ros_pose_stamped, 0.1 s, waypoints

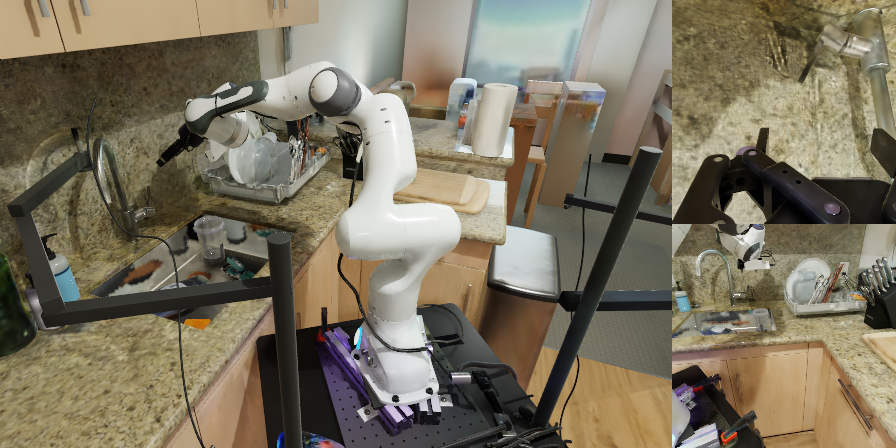R 659 520 393, 27 72 -64, -94 35 -1, 86. Camera -659 302 845, 85 -22 -49, -25 -97 1
pose: {position: {x: 0.6590, y: 0.5205, z: 0.3930}, orientation: {x: -0.518, y: 0.742, z: 0.239, w: 0.351}}
gripper: {position: 0.0864}

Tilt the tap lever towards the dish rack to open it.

pose: {position: {x: 0.6390, y: 0.5210, z: 0.3943}, orientation: {x: -0.523, y: 0.742, z: 0.244, w: 0.341}}
gripper: {position: 0.0888}
